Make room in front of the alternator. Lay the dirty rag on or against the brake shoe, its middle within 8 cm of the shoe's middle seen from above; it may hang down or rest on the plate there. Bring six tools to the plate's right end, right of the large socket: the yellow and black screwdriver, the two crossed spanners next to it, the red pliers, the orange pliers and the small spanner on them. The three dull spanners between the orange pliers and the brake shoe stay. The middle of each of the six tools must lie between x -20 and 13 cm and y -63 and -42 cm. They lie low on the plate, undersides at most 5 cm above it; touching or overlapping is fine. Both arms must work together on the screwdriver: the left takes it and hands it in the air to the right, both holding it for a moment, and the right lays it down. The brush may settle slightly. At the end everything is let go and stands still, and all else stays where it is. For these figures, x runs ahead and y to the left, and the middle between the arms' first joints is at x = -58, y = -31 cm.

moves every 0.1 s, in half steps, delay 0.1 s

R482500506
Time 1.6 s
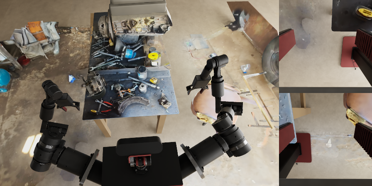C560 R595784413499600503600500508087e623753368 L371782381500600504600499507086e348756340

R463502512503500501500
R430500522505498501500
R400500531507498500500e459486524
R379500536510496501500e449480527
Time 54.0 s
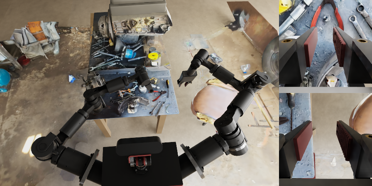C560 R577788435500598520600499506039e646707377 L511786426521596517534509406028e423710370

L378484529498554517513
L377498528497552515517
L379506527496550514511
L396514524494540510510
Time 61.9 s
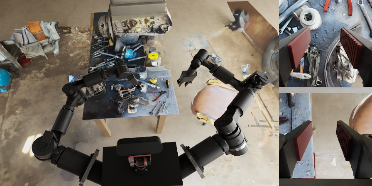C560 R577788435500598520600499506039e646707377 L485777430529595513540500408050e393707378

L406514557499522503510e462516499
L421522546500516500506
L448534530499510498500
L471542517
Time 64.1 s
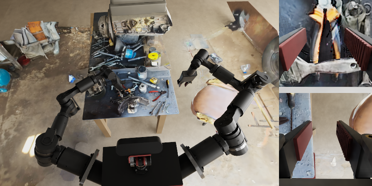C560 R577788435500598520600499506039e646707377 L462815439530595508527499404058e380725373

L500504500500500500460
L500500500500500500460
L500500500500500500460
L500500500500498500460
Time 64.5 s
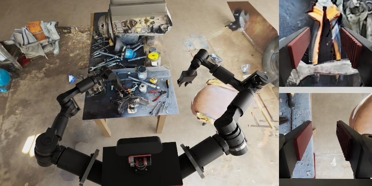C560 R577788435500598520600499506039e646707377 L462815439530595508527499404047e380726372

L500500500500498500460
hold
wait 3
L502496499501500497490
L503494501502500492490
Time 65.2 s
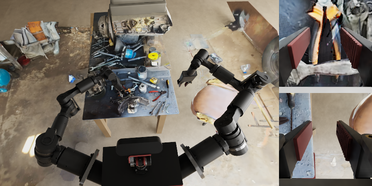C560 R577788435500598520600499506039e646707377 L462815439531595508527500404047e379726372

L509494504503500489490
L513494506503498489490
L518492508504494491490
L519492510502492492490
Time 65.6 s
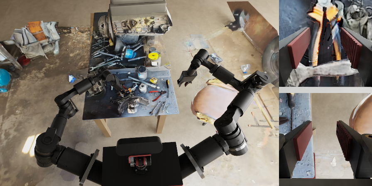C560 R577788435500598520600499506039e646707377 L464814440537592511530500405047e375728371

L519492510504494491490
L522488510505494488490
L517486509505494485490
L514482508506494483490
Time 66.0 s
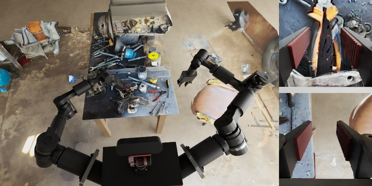C560 R577788435500598520600499506039e646707377 L469812442544588516534500406047e372730369

L514468508508496482490
L515456505508496482490
L527428491501492490490
L540408477496490500490
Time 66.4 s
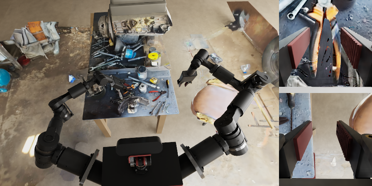C560 R577788435500598520600499506039e646707377 L471804441552583521540498408047e368730368

L566404459495486507490
L588414444492480510490e570468529
L606442431493480511490e598478526
L615466424493478511490
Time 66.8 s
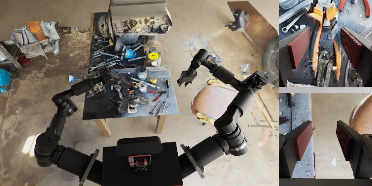C560 R577788435500598520600499506039e646707377 L485788433545587522553494415047e377724372

L618482420493478511490
L618492420493476511490
L614510422493476511490
L611524421495476512490
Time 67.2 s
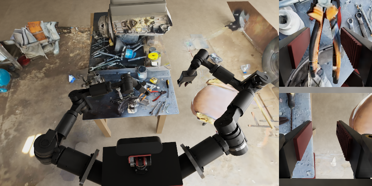C560 R577788435500598520600499506039e646707377 L511786415532592524571493430047e406720372

L592556432496478509490
L575582447496482509490
L551598461497486506490
L537604469499488505490
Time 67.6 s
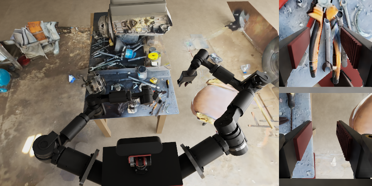C560 R577788435500598520600499506039e646707377 L527802404522594526581497442047e428721364

L522580482498494504490
L508556490
L504526495500498500515
L501508497500498500515e501492502
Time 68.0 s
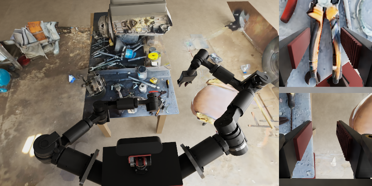C560 R577788435500598520600499506039e646707377 L530814402519595526584498445047e434725359

L502500499500500500514e500488504
L499498503501500502507
hold
hold
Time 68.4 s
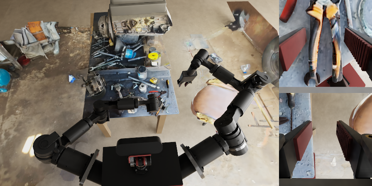C560 R577788435500598520600499506039e646707377 L530815401519595525584498445059e435724359

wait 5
L500482500
L500464500
L499426498
L495398499e483440531
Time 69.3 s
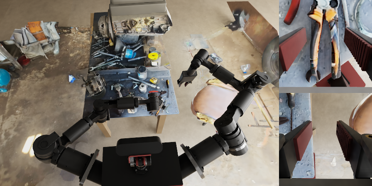C560 R577788435500598520600499506039e646707377 L529807401518595526584499445059e434719361

L485380497e476430537
L474370499
L468378500
L462388499
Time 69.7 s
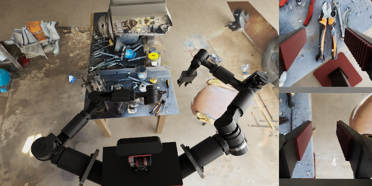C560 R577788435500598520600499506039e646707377 L525782400519595526584499445059e430708367

L469420499
L482446501
L491476501
L497494499
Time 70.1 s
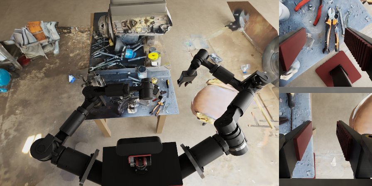C560 R577788435500598520600499506039e646707377 L520770400519595526584499445059e426702370

hold
hold
hold
hold
